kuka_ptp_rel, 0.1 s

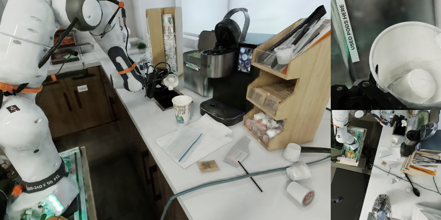R joints 24 30 16 -116 -134 123 70, 646 371 98, 98 3 -21, -21 20 -96, 76. Camera 195 -554 480, 34 80 -50, 90 -44 -9

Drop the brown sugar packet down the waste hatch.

PTP_REL {A1 0.02, A2 0.07, A3 -0.04, A4 0.10, A5 -0.02, A6 0.07, A7 0.03}
GRIP(75.5)
